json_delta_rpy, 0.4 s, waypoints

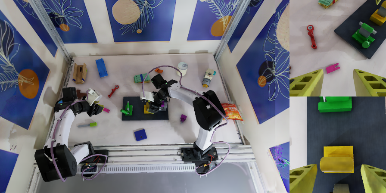R 282 -37 67, -2 49 -87, 100 -5 -5, 60. L 260 249 144, 48 -54 -70, -75 -66 0, 41. Camera -169 -15 949, 51 1 -86, -2 -100 -2

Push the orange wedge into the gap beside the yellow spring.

{"right": {"position": {"x": 0.3, "y": -9.4, "z": 36.1}, "rotation": {"roll": 2.1, "pitch": -2.1, "yaw": 0.7}, "grip": 0.66}, "left": {"position": {"x": 0.2, "y": 0.1, "z": 0.2}, "grip": 0.45}}
